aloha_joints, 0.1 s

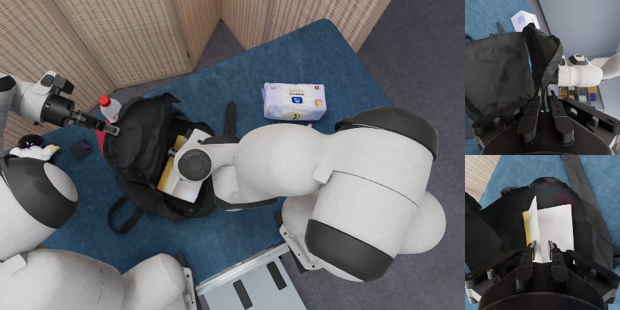R joints -17 -8 58 -162 -37 175 81, 318 37 118, 35 7 -93, -69 -65 -31, 24. L joints 12 18 3 -110 -38 69 26, 419 189 294, -57 -74 -37, -38 -16 91, 8. Camera 26 0 1036, 26 -11 -96, -38 -92 0
[0.206, 0.307, 0.048, -1.922, -0.664, 1.198, 0.454, 0.09, -0.296, -0.143, 1.013, -2.826, -0.642, 3.048, 1.421, 0.28]

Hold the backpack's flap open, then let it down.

[0.206, 0.307, 0.048, -1.922, -0.664, 1.198, 0.454, 0.00, -0.271, -0.105, 0.994, -2.807, -0.638, 2.993, 1.406, 0.29]
